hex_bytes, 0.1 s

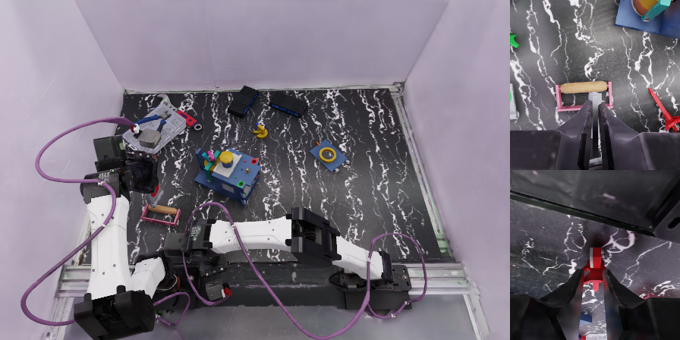R -146 922 258, -1 100 4, -95 0 -33, 19. L -289 756 405, 16 76 62, 97 0 -26, 5. Camera 962, -1 87 50, 100 1 0

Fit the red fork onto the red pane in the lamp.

800803825800800800C7A800800800800800800FFF
